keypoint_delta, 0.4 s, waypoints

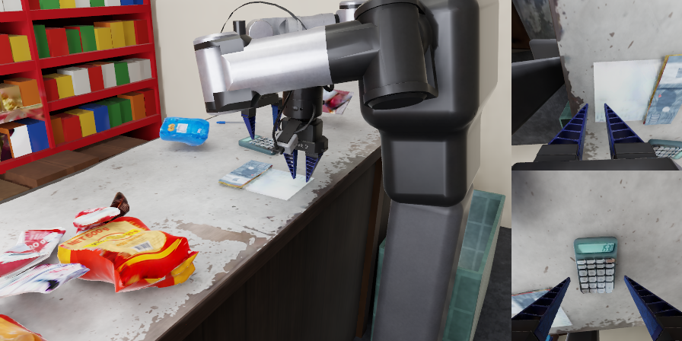R 28 422 1305, 0 100 0, 65 0 76, 103. L 110 438 1011, 0 100 0, -85 0 52, 32. Camera 470, 0 39 92, 100 -1 0

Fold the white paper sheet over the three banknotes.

R500500499496500498503499503 L498517502503499496496499501
